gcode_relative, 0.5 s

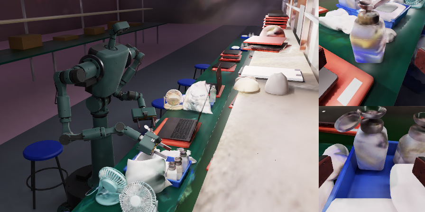R 531 -372 94, 91 7 -41, 8 -100 1, 77. L 307 -97 96, 49 -78 -38, -84 -54 0, 86. Camera 965 -1677 853, -32 88 -34, 94 34 0

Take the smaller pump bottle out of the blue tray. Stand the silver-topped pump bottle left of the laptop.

T1 G91 G1 X30.1 Y9.3 Z-14.2 A-0.2 B0.4 C-1.6 S76.7
T2 G91 G1 X21.2 Y-27.1 Z-8.4 A0.1 B0.0 C0.1 S85.7
